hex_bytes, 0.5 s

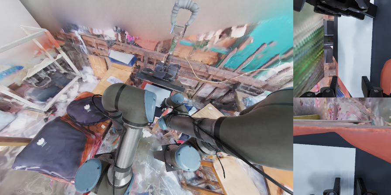R 194 729 386, -13 96 26, -35 21 -91, 28. L 64 671 376, 34 34 88, -12 94 -32, 40. Camera 747, 6 83 56, 100 -7 0

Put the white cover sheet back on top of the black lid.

7FF80081B8047FA801ADC80080080080080080089A
